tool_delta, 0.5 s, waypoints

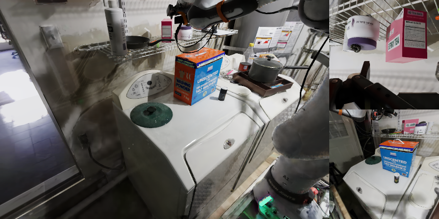R 81 90 996, -8 50 86, -99 5 -13, 84. Camera 562, 1 58 81, 100 -1 0

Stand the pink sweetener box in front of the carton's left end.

R481538548513491511499
